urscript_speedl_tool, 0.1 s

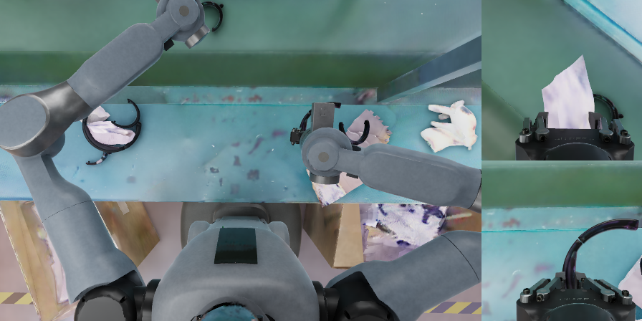R 161 951 36, 1 99 17, 100 0 -5, 14. L -162 977 343, -12 95 29, 77 -9 63, 58. Camera 1066, -1 100 -4, 100 1 0

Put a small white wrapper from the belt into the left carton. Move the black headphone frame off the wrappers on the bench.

speedl(in_tool([0.000, 0.000, 0.000, 0.00, 0.00, 0.00]), a=5) # right
rq_move(255) # right
speedl(in_tool([0.019, 0.023, -0.050, -0.05, 0.02, 0.00]), a=5) # left
rq_move(215) # left
